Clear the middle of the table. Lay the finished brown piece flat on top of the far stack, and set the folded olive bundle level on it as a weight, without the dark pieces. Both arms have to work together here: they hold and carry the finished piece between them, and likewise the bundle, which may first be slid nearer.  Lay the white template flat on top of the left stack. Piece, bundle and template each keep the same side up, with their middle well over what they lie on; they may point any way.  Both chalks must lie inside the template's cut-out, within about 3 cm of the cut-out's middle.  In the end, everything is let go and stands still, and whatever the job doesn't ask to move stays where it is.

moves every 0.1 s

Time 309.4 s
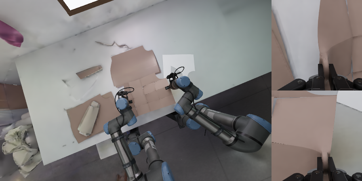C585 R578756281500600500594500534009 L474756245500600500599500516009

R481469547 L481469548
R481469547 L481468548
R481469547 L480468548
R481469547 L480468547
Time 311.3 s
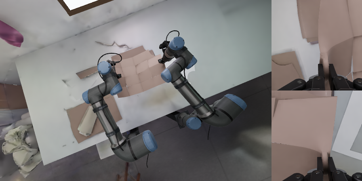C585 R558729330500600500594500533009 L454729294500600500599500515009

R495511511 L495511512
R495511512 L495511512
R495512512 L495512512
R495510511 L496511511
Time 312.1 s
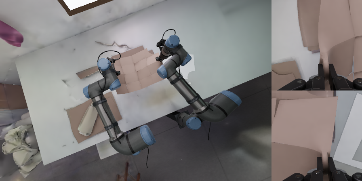C585 R555737337500600500594500533009 L451737302500600500599500515009

R495512511 L495511512
R495511512 L495512512
R495511511 L495512512
R496510511 L496511511
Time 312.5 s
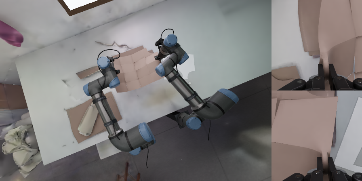C585 R553741341500600500594500533009 L449741306500600500599500515009

R496511510 L496510511
R496511511 L496511511
R495512511 L495512512
R495511512 L495512512
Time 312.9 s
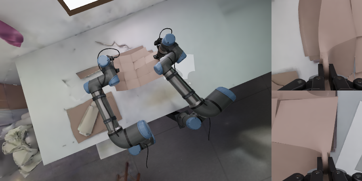C585 R552745345500600500594500533009 L448745310500600500599500515009

R495511512 L495512512
R495511512 L496512511
R495512511 L496512512
R496511510 L496510511
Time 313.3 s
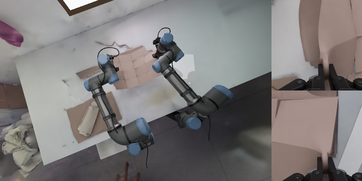C585 R550749349500600500594500533009 L446749314500600500599500515009

R496510510 L496510511
R496510511 L496511511
R495511512 L495512512
R495512512 L495512512
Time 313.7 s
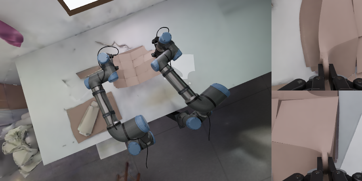C585 R549753352500600500594500533009 L445753317500600500599500515009

R495512511 L495512512
R496512511 L495512512
R496512512 L495512512
R496511511 L496511510
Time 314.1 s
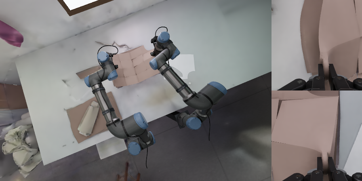C585 R547757356500600500594500533009 L443757321500600500599500515009

R496511510 L496511510
R496511510 L496512510
R496512511 L495513511
R496513511 L496513511
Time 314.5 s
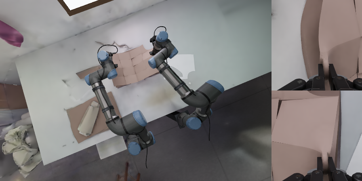C585 R546761360500600500594500533009 L441761325500600500599500515009

R496513510 L496513511
R496513510 L496513511
R496513511 L495513511
R496511510 L496511510
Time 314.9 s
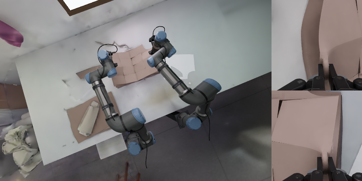C585 R545766363500600500594500533009 L440766328500600500599500515009

R498513507 L496513506
R500514504 L497515503
R502517503 L497517502
R502517503 L496518501
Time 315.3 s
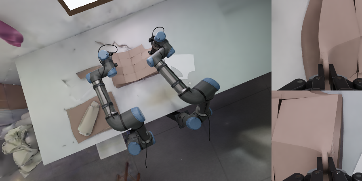C585 R544770365500600500594500533009 L439770330500600500599500515009

R501518503 L496518501
R501518503 L496518501
R501518502 L496518501
R502515502 L496516501
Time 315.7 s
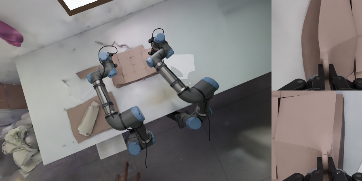C585 R545776366500600500594500533009 L438776330500600500599500515009

R503515502 L495515500
R505516502 L495515499
R506517502 L494517498
R506517502 L493517498
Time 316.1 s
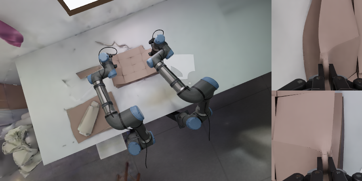C585 R546781366500600500594500533009 L437781330500600500599500515009

R506517502 L493517498
R506517502 L493517498
R506516502 L494517498
R506515502 L494516498
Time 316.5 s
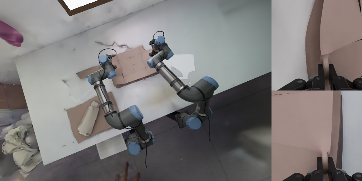C585 R548787367500600500594500533009 L434787329500600500599500515009

R505514502 L495515498
R504513502 L495514498
R504512502 L496513498
R504511501 L496512498
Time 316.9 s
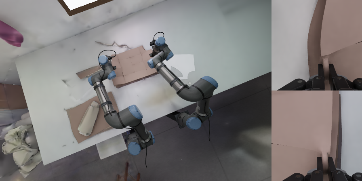C585 R550791368500600500594500533009 L433791329500600500599500516009

R503510501 L497511499
R503509501 L497510499
R503508501 L497509499
R503508501 L497509498
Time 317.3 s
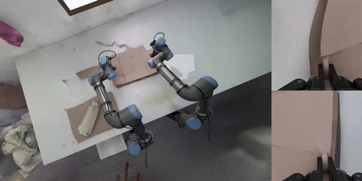C585 R551793368500600500594500533009 L432793328500600500599500516009

R502508501 L498508499
R502507501 L498508499
R501506501 L498507499
R501505500 L498507499
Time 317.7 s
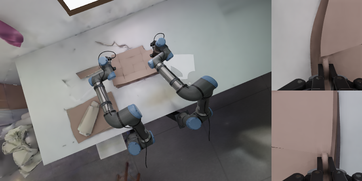C585 R552796368500600500594500533009 L431795328500600500599500516009

R501505500 L499506499
R502505500 L499506499
R501504501 L499506499
R501505501 L499506499
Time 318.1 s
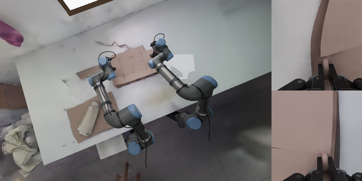C585 R552797368500600500594500533009 L431797328500600500599500516009

R501504501 L499505499
R501504501 L499505499
R501504500 L499505499
R501504500 L499505499
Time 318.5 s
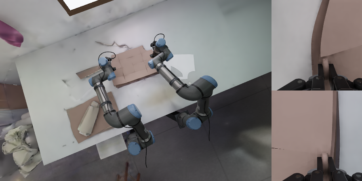C585 R552798369500600500594500533009 L430798328500600500599500516009

R501504500 L499505499
R501504501 L499505499
R501504501 L499505499
R501504501 L499505499
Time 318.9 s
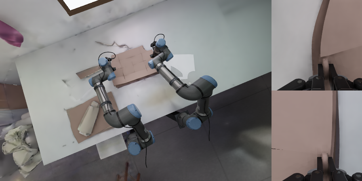C585 R553799369500600500594500533009 L430798328500600500599500516009

R501503500 L499505499
R501503500 L499504500
L499503500
L500502500
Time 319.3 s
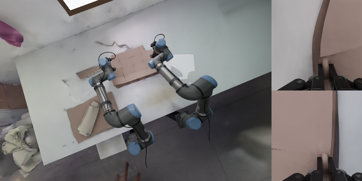C585 R553799369500600500594500533009 L430799328500600500599500516009

L500502499
hold
hold
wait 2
R499499500500501500514 L500500500500501500539
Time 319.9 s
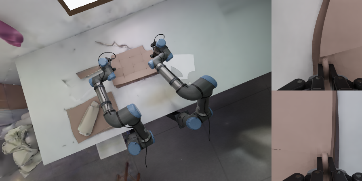C585 R553800369500600500594500533009 L430800328500600500599500515010

R499499500500501500514 L500500500500501500539
R500499500500501500514 L500500500500501500539
L500500500500500500528
R498491498500499500500 L499490498500500500515
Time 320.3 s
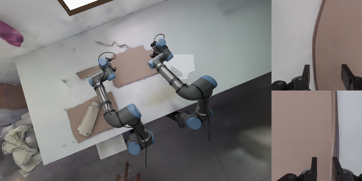C585 R553799369500600500595500532022 L430800327500600500599500515047

R495482496 L498482495500501500500
R483472488502492501500 L491471482500506500500
R472468480503487503500 L486467471501510500500
R463465472504482504500 L481464458501513500500
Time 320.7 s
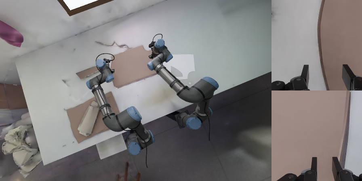C585 R546791364498600502590501543022 L427791320500600499600500507048

R460463471505482504500 L481463456501514500500
R458462469505481504500 L479461454501515501500
R458463469505480504500 L479462454500515500500
R458463469505480504500 L479463453500515500500
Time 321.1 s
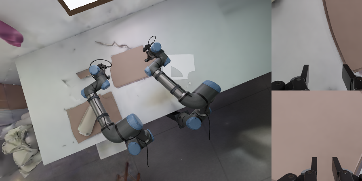C585 R533780354493600506579502561022 L420780305500600500600500490048

R458463469505480504500 L479462453500515500500
R458462469505481503500 L480462453501515501500
R458463469505481503500 L480462453501515500500
R458463468505481504500 L480463453500515500500
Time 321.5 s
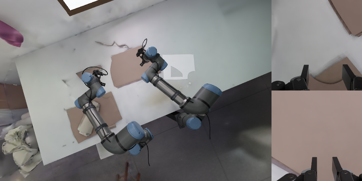C585 R518767343488599510562500579022 L412767288500600500596500472048

R459462469505481504500 L480463453500515500500
R463465472504483504500 L482467458500513501500
R467469476504485503500 L484471463501511501500
R481482486502491502500 L491483479500506500500
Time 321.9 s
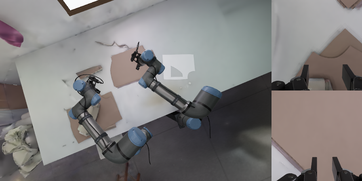C585 R503755332480597511541498591022 L405754272500600500589500455048

R491491493501496501500 L496491491
R500497499 L500498501
R500498500
R500498500
R500498500 L500498501
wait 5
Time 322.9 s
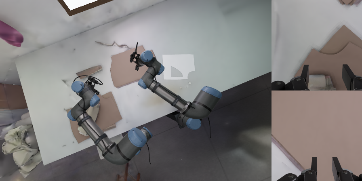C585 R502753331480597511540498592022 L405753271500600500589499454048

L495502495
L479507482
L456516461
L436524438
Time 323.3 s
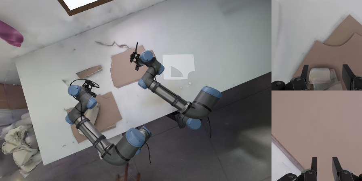C585 R502753331480597511540498592022 L395757262500600500589499454048

L424530417
L420535398
L423538381
L433540369
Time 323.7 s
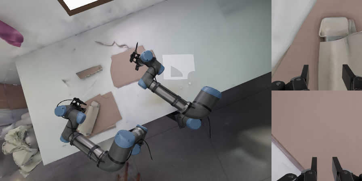C585 R502753331480597511540498592022 L369768231500600500589499454048

L445540362
L460538364
L475535370
L488531384
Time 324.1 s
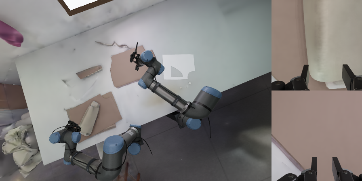C585 R502753331480597511540498592022 L352783176501600500589499454048

L498526402
L502519426
L504511454
L502505480
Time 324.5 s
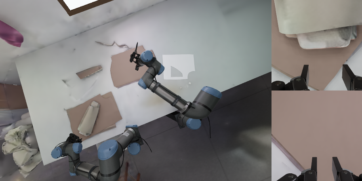C585 R502753331480597511540498592022 L352790151501600500589499454048

L501501495
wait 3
R493502498500498500500
R473507494501492501500
R444515485503484502500
